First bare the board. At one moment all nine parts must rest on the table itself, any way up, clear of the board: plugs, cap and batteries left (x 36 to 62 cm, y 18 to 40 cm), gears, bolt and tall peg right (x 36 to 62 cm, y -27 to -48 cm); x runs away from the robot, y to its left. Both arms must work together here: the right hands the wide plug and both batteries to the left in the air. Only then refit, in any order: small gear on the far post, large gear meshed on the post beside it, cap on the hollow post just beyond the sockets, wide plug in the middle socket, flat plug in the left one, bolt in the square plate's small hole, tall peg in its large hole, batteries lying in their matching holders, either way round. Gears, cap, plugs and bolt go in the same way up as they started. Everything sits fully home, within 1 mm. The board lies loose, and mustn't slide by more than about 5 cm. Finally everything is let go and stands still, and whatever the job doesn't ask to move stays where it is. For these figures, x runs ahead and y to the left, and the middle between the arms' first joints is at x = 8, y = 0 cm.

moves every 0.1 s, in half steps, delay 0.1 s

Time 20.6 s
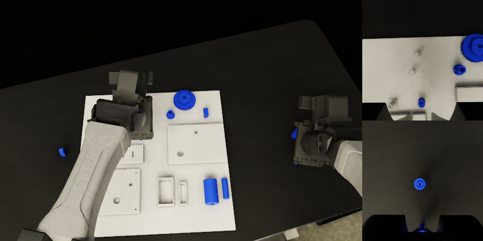C564 R573689315507592538599499486010 L472682329498589546600501503029

R497492503
R499494504
R499494504
R499494502
R499494502
R499494502
R501494503
R499498502 L498510506
R500502500 L496520511
L495532513
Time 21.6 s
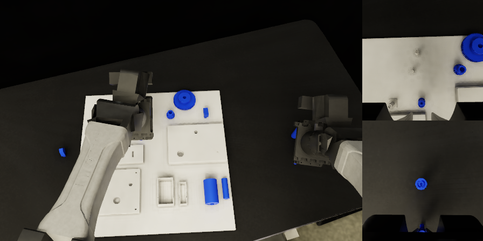C564 R573689315506592538599499486010 L472683329498589545600501503029

L498538518
R500502500502500501523 L499528521
R500500500502500501523 L500524519
R500500500502500501520 L498518512
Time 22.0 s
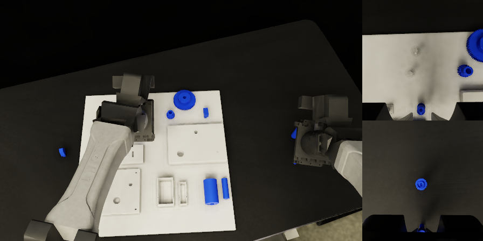C564 R573688315506592539599499486032 L472688330498590544600501503029

R501500498 L497514508
R502488494 L496510505
R501476492 L496508505
R501446490 L496508505
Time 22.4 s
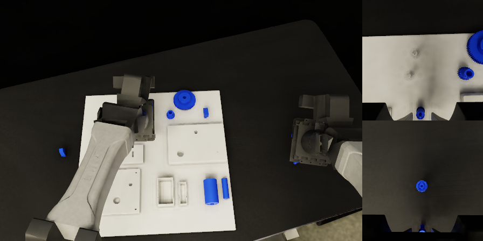C564 R573687316506591541599500486032 L472689331498589545600501503029

R500424487 L497508503
R498420489 L497506503
R496428488 L496506501
R472458467496498501517 L496502501
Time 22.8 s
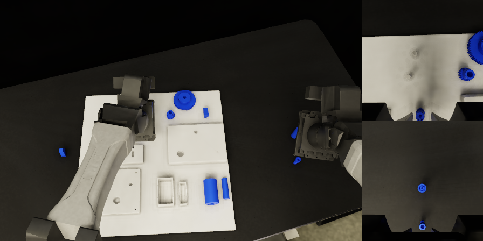C564 R573676317506589544599500486032 L472690331498589546600501503029

R447480452498496499517
R407492433509492499507
R376506418515492499500 L502496501
R368512417522494497500 L504496501
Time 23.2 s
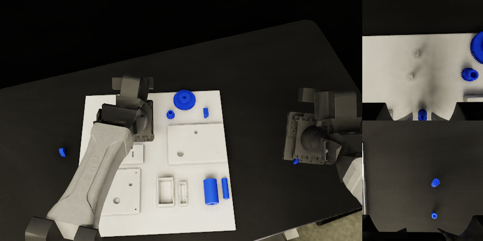C564 R559672308500587550600502496049 L471691331498589545600501503029

R372506431529500497500 L504496501
R375502445537506498500 L504496501
R376500450539510499500 L504496501
R386500456539514499500 L504496501
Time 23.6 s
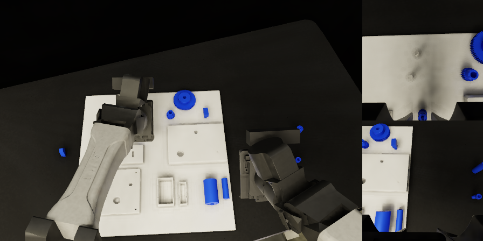C564 R534673294492579561599501511049 L471691331498589545600501503029

R397500461540516501500 L504496501
R429522479534520501500 L502498501
R455550490527522497500 L502498501
R486558504517522495500 L502496501
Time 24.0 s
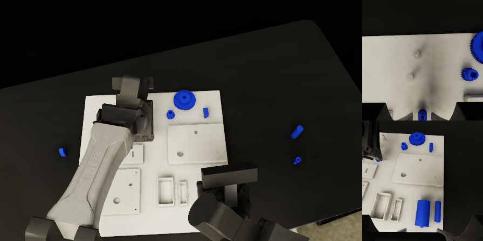C564 R517674286488569572599502514049 L471691331498589545600501503029

R500550511512518496500 L502496501
R502528511511514500500
R499514510509510499500
R500512506507508498500
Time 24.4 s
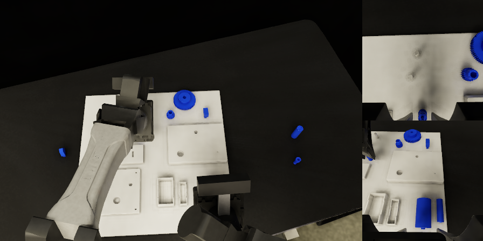C564 R517679287493566575600502508049 L471691331498589545600501503029

R503514503504506495500
R504516501503506492500
R506516500503506492500
R506514500502504494500
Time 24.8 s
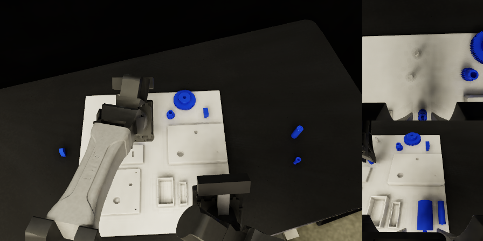C564 R516679287494565576600501507049 L471691331498589545600501503029

R506506502
R504504501
hold
hold
